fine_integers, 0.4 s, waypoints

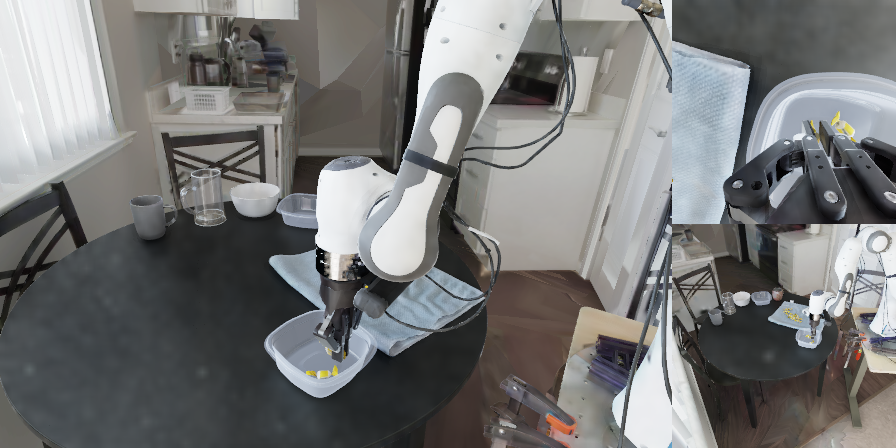R 470 78 35, 0 0 -100, -2 100 0, 13. Camera 152 589 550, 50 -76 -41, -83 -55 2
47027,7777,3477,-375,31406,-12,1345

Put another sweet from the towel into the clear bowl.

47174,7495,6026,-373,31415,-6,3815
